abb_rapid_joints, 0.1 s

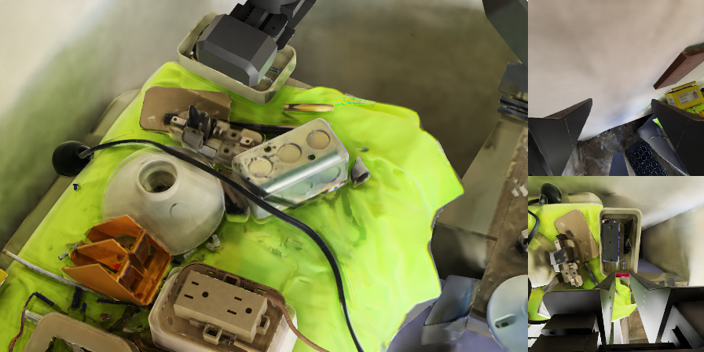R joints 4 133 118 -70 -1 -15, 473 -368 60, 9 2 -100, 31 -95 1, 17. L joints 0 69 74 -45 -1 1, 347 405 292, 78 2 -62, 1 -100 -2, 86. Camera 9 51 806, 40 -35 -84, -68 -74 -2
T_ROB_R: MoveAbsJ [3.7,133.4,118.2,-69.8,-0.8,-14.6], vmax, fine, tool0;
T_ROB_R: g_MoveTo 16.7;
T_ROB_L: MoveAbsJ [0.5,68.5,74.2,-44.5,-0.6,0.9], vmax, fine, tool0;
T_ROB_L: g_MoveTo 86.0;

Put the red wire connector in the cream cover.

T_ROB_R: MoveAbsJ [3.4,135.0,121.1,-71.1,-0.9,-16.3], vmax, fine, tool0;
T_ROB_R: g_MoveTo 11.7;
